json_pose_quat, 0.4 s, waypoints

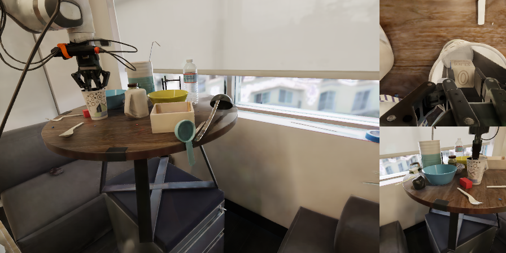R 465 140 90, 0 1 -100, -58 81 1, 30. Camera 71 -588 231, 75 55 -36, 57 -82 -5
{"arm": {"position": [0.465, 0.140, 0.090], "rotation": [0.001, -0.305, 0.952, 0.004], "gripper": 0.030}}

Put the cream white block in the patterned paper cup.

{"arm": {"position": [0.462, 0.140, 0.086], "rotation": [0.000, -0.303, 0.953, 0.002], "gripper": 0.000}}
